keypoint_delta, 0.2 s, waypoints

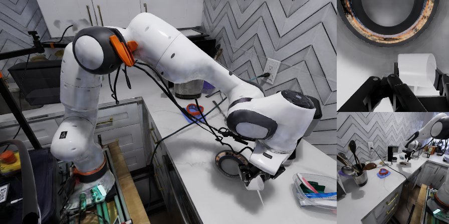R 285 528 332, 1 100 5, 100 -1 3, 47. Camera 572, -1 57 82, 100 2 0

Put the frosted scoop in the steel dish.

R489458527551500472469499482
